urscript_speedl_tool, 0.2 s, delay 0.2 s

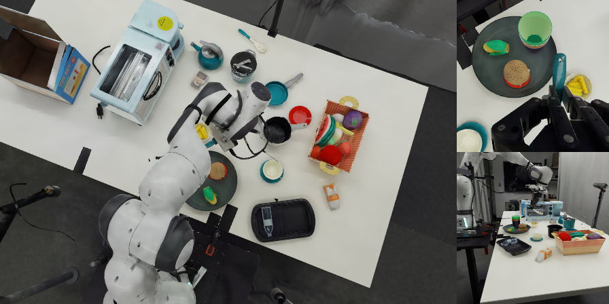R -42 1186 256, -40 89 -22, -56 -5 83, 14. Camera 1395, 0 98 17, 100 0 0

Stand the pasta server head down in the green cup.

speedl(in_tool([0.229, -0.059, 0.128, -0.30, 0.94, 0.24]), a=5)
rq_move(255)
